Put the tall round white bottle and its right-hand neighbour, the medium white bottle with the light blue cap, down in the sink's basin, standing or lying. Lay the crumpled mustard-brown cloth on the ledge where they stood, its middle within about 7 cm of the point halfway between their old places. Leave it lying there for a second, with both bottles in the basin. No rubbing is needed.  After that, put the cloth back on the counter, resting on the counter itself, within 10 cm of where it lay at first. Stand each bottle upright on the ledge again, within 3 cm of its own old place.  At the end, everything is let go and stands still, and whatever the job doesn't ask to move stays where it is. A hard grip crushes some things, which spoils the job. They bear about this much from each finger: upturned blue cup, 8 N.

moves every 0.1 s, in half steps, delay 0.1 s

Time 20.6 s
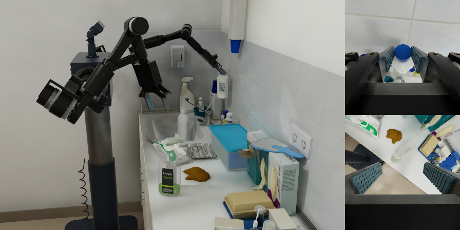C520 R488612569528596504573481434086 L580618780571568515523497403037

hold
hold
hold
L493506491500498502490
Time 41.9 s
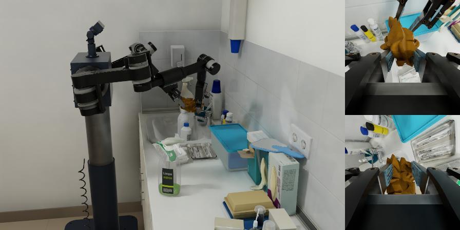C520 R536649689501586550477549416038 L516644689567573493489500401034

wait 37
R500500498500500500540
R500500498500500500540
R500500500500500500540
R500500502502500498525
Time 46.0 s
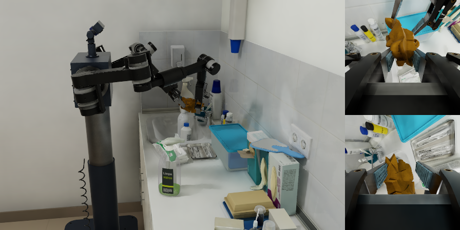C520 R536649689501587550477549416066 L516643690568573493489500401033

R500500500500500498510
R503500496500500500505
hold
hold
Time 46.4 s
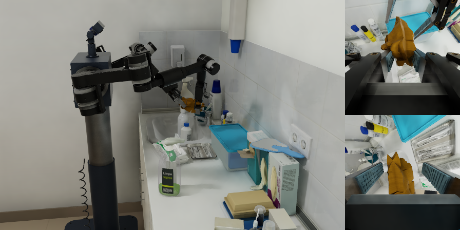C520 R535649689501586550478549416082 L516643690568573493489500401033

hold
hold
hold
hold
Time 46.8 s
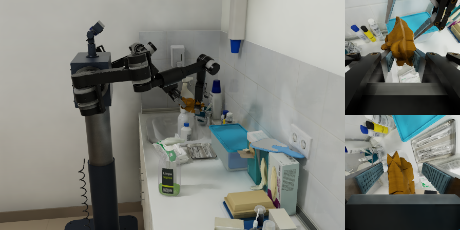C520 R535649689501586550478549416082 L516643690568573493489500401033

hold
R504452472
R502360417
R498336407
R497410451
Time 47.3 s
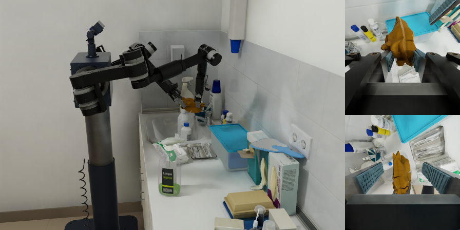C520 R535632679501586550478549416082 L516643690568573493489500401033

R498480490
hold
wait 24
L511498506498496500490
L539496522492482497490
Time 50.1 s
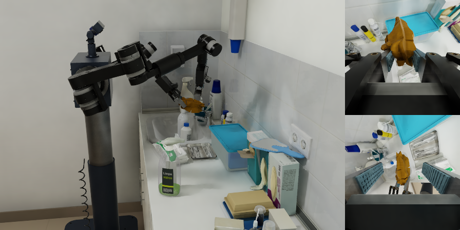C520 R535625675502586551478550416082 L517643690568573493490500401033

L576496548485464494490
L602498574479450491490
L618504601475438488490
L620514627474430486490
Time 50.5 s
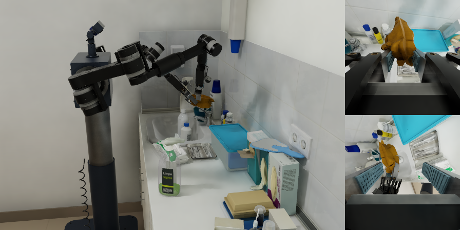C520 R535625675502586551478550416082 L538642705573568508525484405033

L613522649474428484490
L597528662479428481490
L576534665483430479490
L554536654487438480490
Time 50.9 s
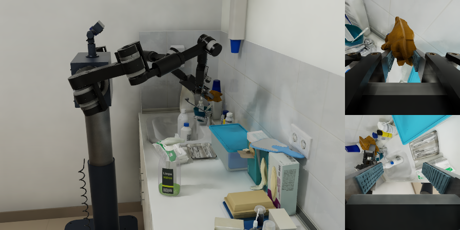C520 R535625675502586551478550416082 L559647739571561536566462435032

L534532635491448482490
L519526604496462485490
L507516562499478492490
L503508523500492498490
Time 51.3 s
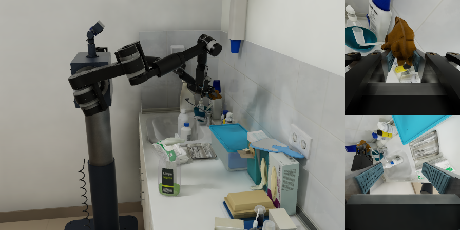C520 R535625675502586551478550416082 L563652760564557552577452457032

L501502504
hold
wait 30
L504524501496500501490
L514584502482500509490
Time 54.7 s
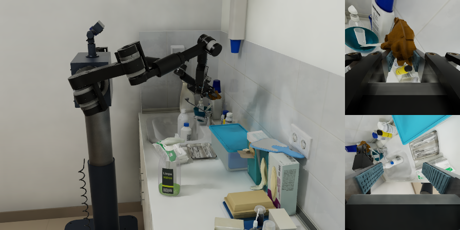C520 R535625675502586551478550416082 L564654761563556553577452459032

L520650501469502516490
L517684505461498518490
L513684510459496516490
L506652511464494509490
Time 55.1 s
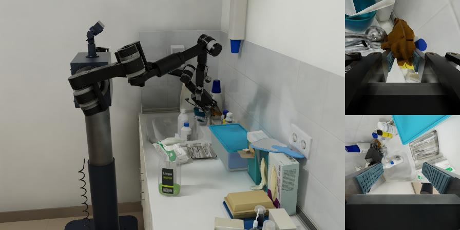C520 R535625675502586551478550416082 L568684762557573538582451470032

L501598508477494505490
L499538506492496501490
L498514502498498500486
L496514501498498502493
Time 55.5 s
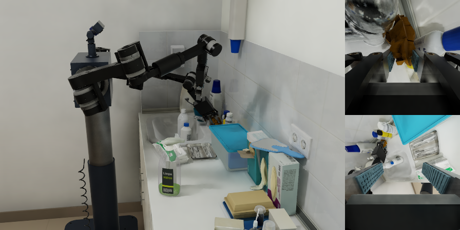C520 R535625675502586551478550416082 L569699762555578529583450477030

L498504500498498502486
L500500500500500500493
L500500500500500500535
L498500500500500500535
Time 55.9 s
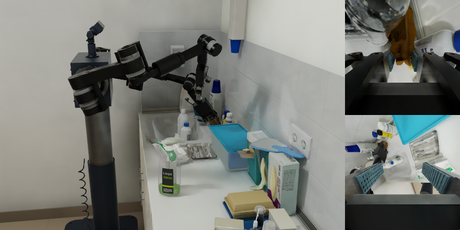C520 R535625675502586551478550416082 L569701763554579529584450479033

L500500500500500500527
L500500500500500500508
hold
hold
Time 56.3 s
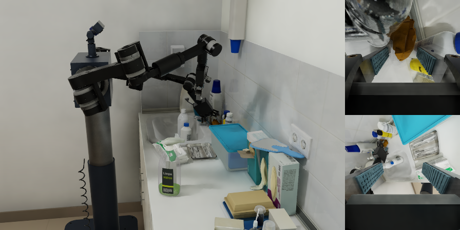C520 R535625675502586551478550416082 L569701763554579529584451479062

hold
hold
hold
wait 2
L497480495
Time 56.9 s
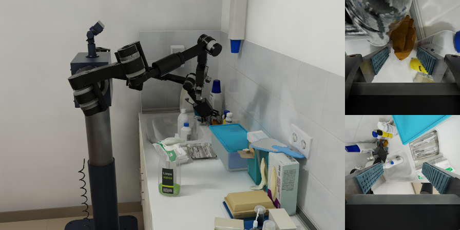C520 R535625675502586551478550416082 L569701763554579529584451479062

L484438487
L470406485
L471422492
L486464498
